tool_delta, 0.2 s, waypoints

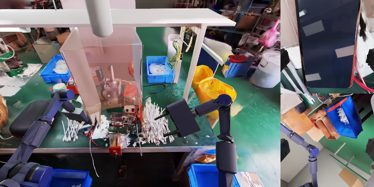R 98 526 352, -86 49 -11, 47 69 -54, 81. L -367 742 529, 23 97 9, 94 -19 -29, 82. Base. Camera 793, 0 67 74, 100 0 0

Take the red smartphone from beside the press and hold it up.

R500500500500500500501 L500500503500500500500
